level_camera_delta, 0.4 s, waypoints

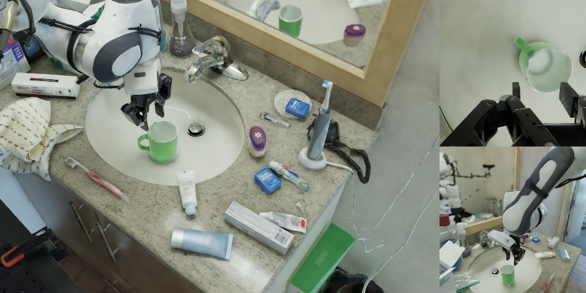R -160 845 721, 1 100 0, 62 -1 79, 50. Camera 874, 0 80 60, 100 0 0

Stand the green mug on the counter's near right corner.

R501508504497501504501
